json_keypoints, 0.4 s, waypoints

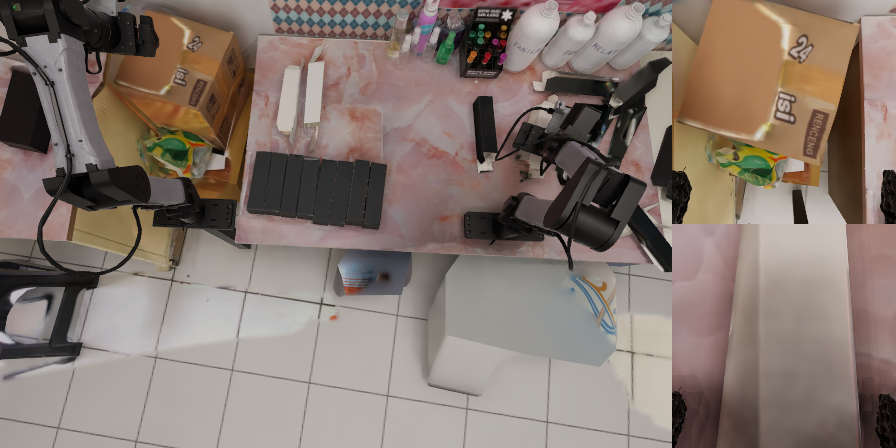R 243 -498 24, 51 -15 -85, -28 -96 0, 93. L 273 444 329, 50 2 -87, -1 -100 -2, 94. Camera -204 20 987, 19 1 -98, 5 -100 0
{"right": {"points": [181.7, -480.4, 125.7, 258.5, -444.2, 23.8, 226.5, -552.8, 23.9]}, "left": {"points": [214.0, 441.8, 433.4, 273.2, 387.0, 327.8, 273.8, 501.0, 330.6]}}

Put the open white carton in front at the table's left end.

{"right": {"points": [184.0, -481.4, 118.1, 260.3, -448.4, 16.4, 230.3, -550.8, 16.7]}, "left": {"points": [213.9, 441.8, 433.5, 273.1, 387.0, 327.9, 273.7, 501.0, 330.6]}}
